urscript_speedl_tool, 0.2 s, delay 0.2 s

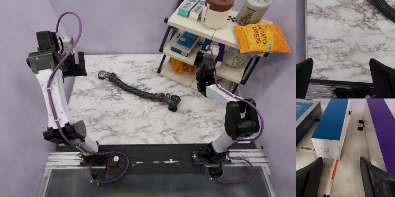R 325 690 664, 32 3 95, 95 -2 -32, 60. L -338 591 472, -5 79 61, 100 0 9, 85. Camera 940, 0 87 50, 100 0 0

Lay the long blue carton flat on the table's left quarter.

speedl(in_tool([-0.006, -0.033, 0.001, -0.17, -0.01, 0.00]), a=5) # right
rq_move(77) # right
speedl(in_tool([0.000, 0.000, 0.000, 0.00, 0.00, 0.00]), a=5) # left
rq_move(1) # left
